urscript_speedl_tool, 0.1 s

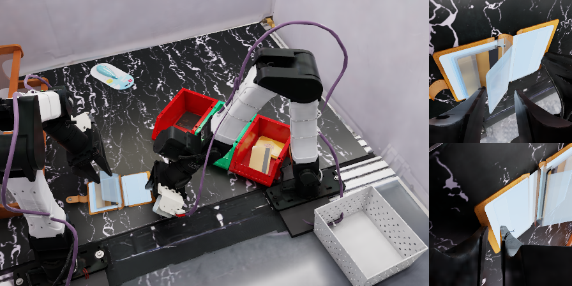R -159 946 711, -63 76 -17, -77 -64 -2, 15. L -280 901 727, 41 91 10, 87 -42 24, 31. Camera 964, 0 74 68, 100 0 0

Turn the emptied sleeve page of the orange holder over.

speedl(in_tool([0.000, 0.000, 0.000, 0.00, 0.00, 0.00]), a=5) # right
rq_move(213) # right
speedl(in_tool([-0.005, 0.000, 0.001, 0.01, -0.01, 0.02]), a=5) # left
rq_move(164) # left
